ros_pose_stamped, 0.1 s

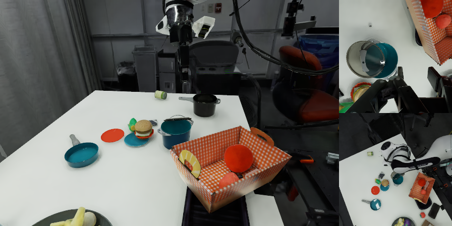R 529 -208 262, -11 42 -90, -16 89 43, 44. Camera 488 421 473, 13 -87 -47, -99 -13 -3
pose: {position: {x: 0.5285, y: -0.2078, z: 0.2620}, orientation: {x: 0.089, y: -0.971, z: -0.218, w: 0.036}}
gripper: {position: 0.0436}

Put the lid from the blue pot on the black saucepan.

pose: {position: {x: 0.5489, y: -0.2411, z: 0.2412}, orientation: {x: 0.103, y: -0.965, z: -0.240, w: 0.034}}
gripper: {position: 0.0443}
